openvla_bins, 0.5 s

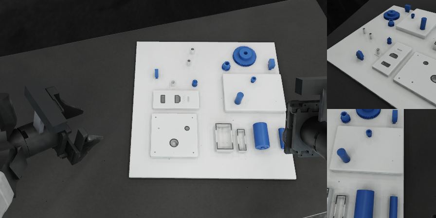R 264 60 679, -4 -25 97, 100 -4 3, 32. L -160 37 704, 71 -34 61, 61 73 -31, 73. Camera 763, -1 -44 -90

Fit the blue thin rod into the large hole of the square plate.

132 131 138 125 130 132 110 131 126 133 130 132 134 252
